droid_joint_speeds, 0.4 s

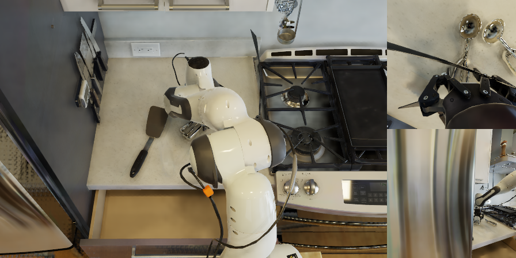R joints 13 26 -3 -108 2 135 -128, 626 115 16, 0 0 -100, -68 -73 0, 73. Camera -224 158 1245, 56 -2 -83, -4 -100 0

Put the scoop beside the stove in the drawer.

[0.00, 0.00, 0.00, 0.00, 0.00, 0.00, 0.00, 0.21]
